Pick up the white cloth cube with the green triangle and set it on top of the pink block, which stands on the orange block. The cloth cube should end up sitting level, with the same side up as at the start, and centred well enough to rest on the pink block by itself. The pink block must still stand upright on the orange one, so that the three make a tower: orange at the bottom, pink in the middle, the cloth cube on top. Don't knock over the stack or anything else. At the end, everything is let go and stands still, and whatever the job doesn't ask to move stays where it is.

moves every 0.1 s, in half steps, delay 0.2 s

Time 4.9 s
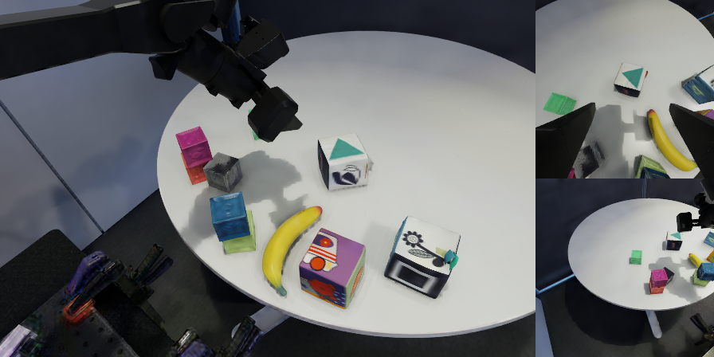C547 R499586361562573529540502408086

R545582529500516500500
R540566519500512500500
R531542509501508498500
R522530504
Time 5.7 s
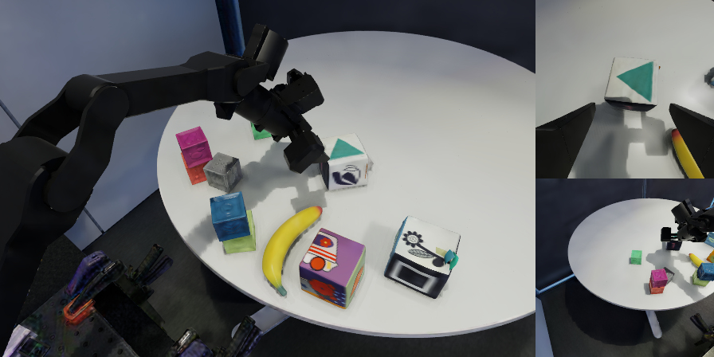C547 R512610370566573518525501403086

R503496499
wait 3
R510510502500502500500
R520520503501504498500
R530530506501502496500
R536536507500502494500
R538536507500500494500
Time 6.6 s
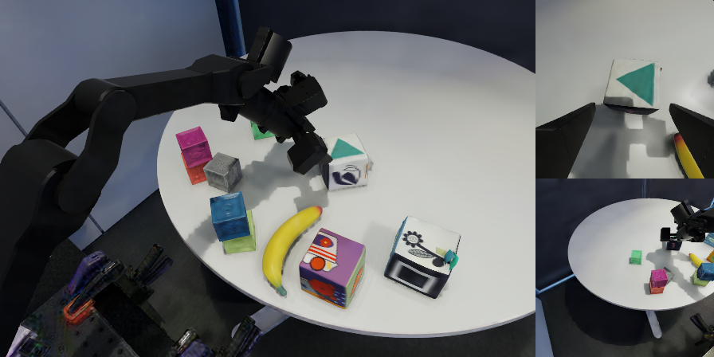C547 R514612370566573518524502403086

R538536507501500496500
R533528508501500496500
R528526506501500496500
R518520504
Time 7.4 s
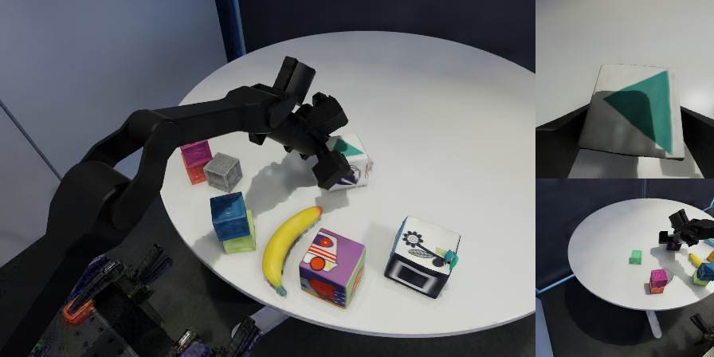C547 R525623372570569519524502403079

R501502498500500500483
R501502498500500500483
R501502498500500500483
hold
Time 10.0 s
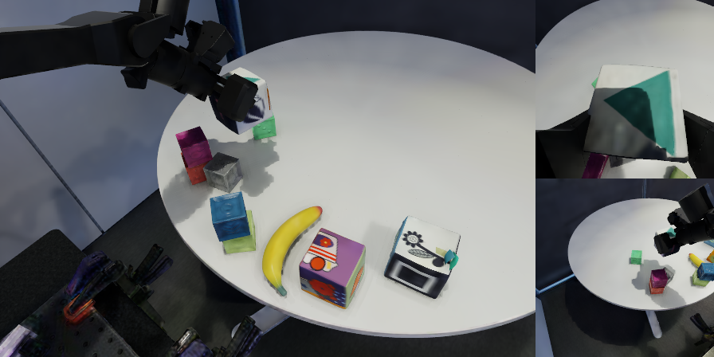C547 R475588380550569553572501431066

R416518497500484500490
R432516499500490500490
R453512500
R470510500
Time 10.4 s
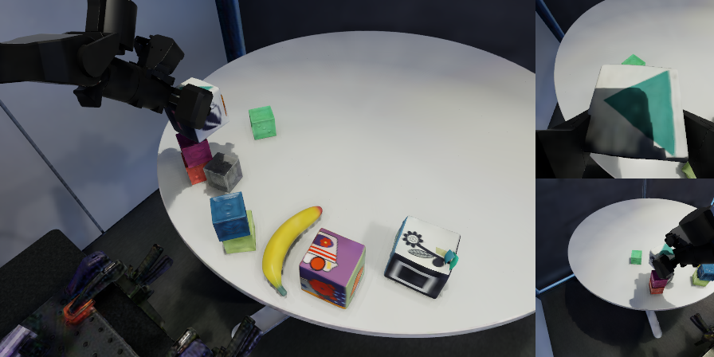C547 R457591380542569559581500442066

R490504498
hold
hold
hold
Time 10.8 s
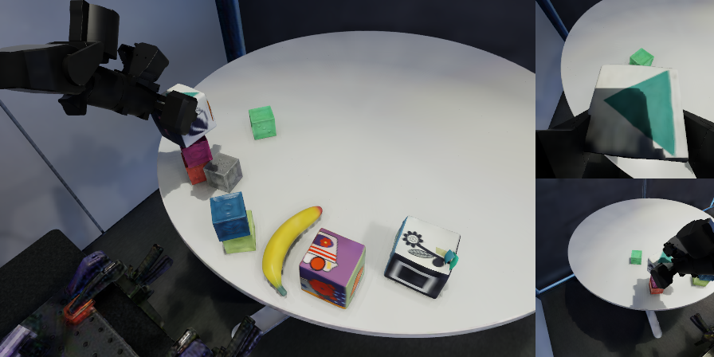C547 R450593380541569560582500443066

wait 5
R501510503
R503518503
R504524501
R502522501
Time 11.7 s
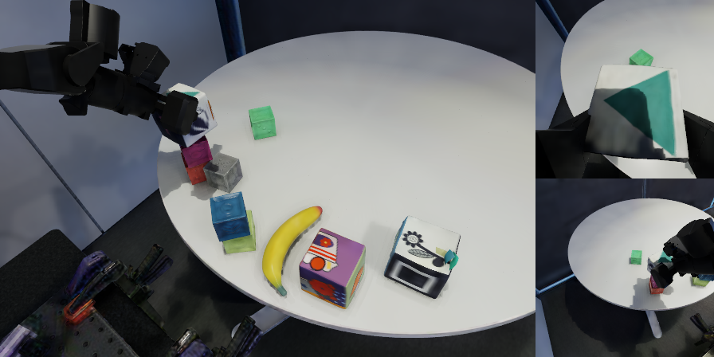C547 R450594380541568560582500443066

R500516500
R500512500
R500508500
R499506502
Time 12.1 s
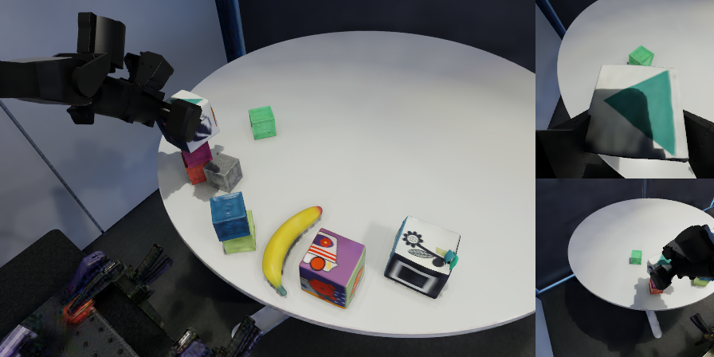C547 R451597380541568560582501443066

R500504500
hold
R501504498
R500504500
hold
R501504498
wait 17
R502498501500500500522
R502498501502500501522
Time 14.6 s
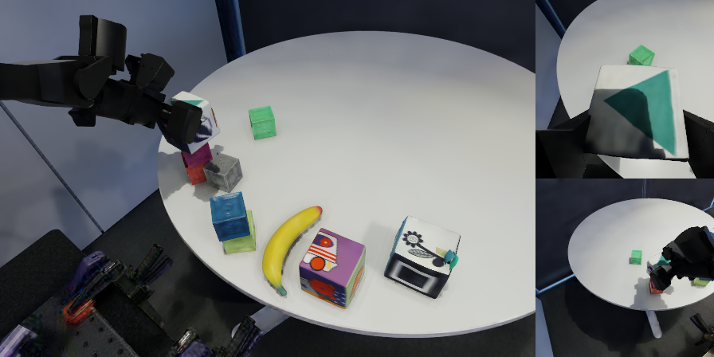C547 R451598380541568560582501443065

R497500501502500501517
hold
R497496501
hold
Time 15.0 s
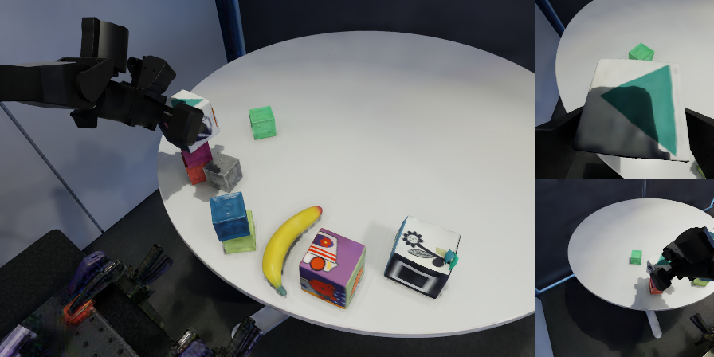C547 R451599380541569560582501443087

hold
hold
R496490492
R492482482
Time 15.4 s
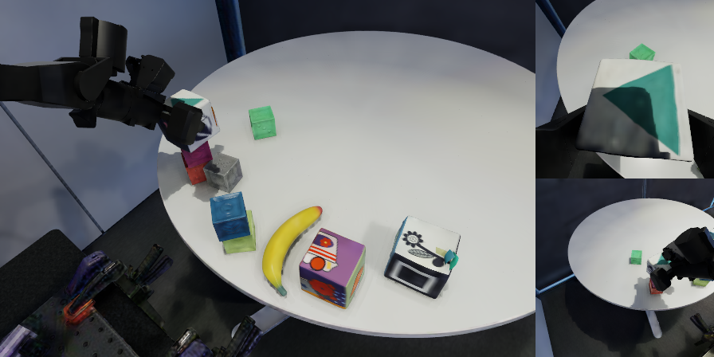C547 R450598380541568560582501443085

R484472473
R477468470
R469452461
R466442454
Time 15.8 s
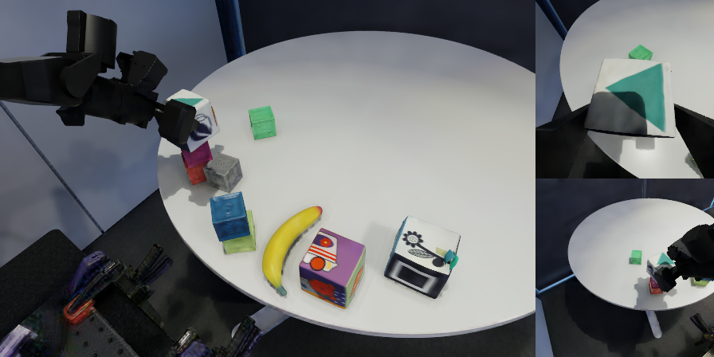C547 R448594376541568560582501443085

R465438456
R468440459
R477454470
R482462479
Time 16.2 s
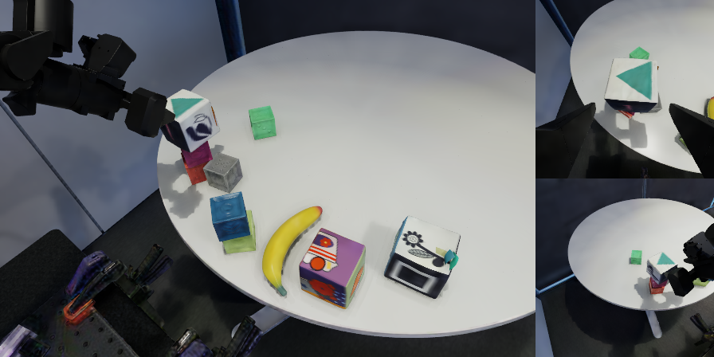C547 R442583368541568560582501443085

R493482489
R499490497
hold
hold
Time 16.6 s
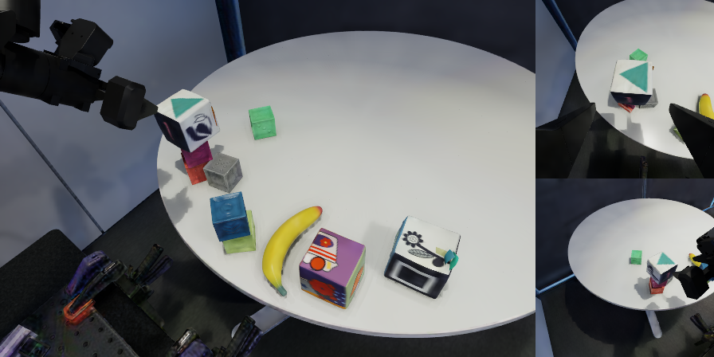C547 R439577364541568561582501443085

hold
hold
hold
hold
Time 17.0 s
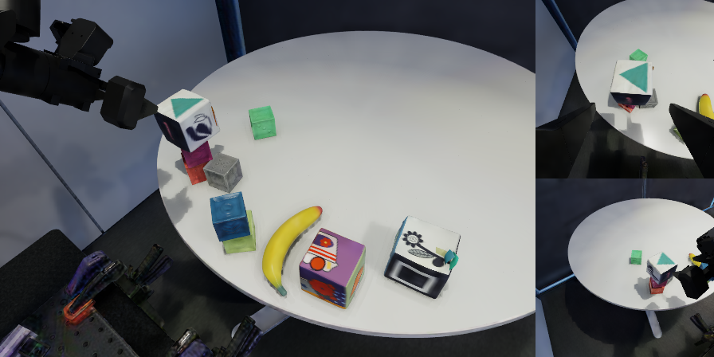C547 R439576364541568561582501443085

hold
hold
hold
hold
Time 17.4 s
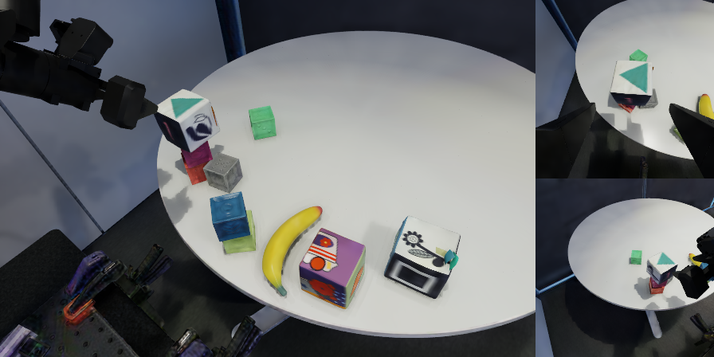C547 R439576364541568561582501443085

hold
hold
hold
hold
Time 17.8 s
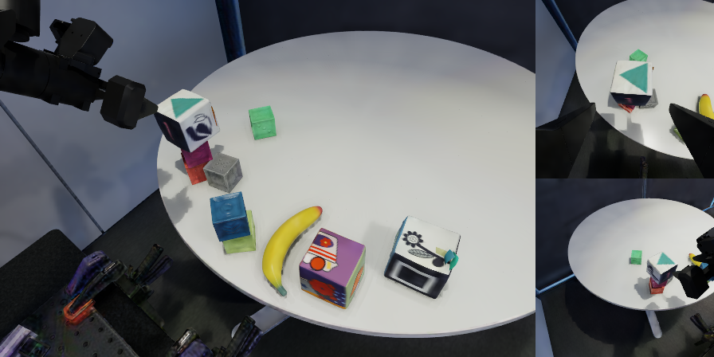C547 R439576364541568561582501443085

done
